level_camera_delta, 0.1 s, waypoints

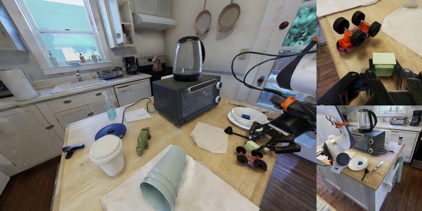R 334 334 256, -82 54 -17, -20 0 98, 31. Camera 351, -3 47 88, 100 7 0

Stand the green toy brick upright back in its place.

R501498499500499500469
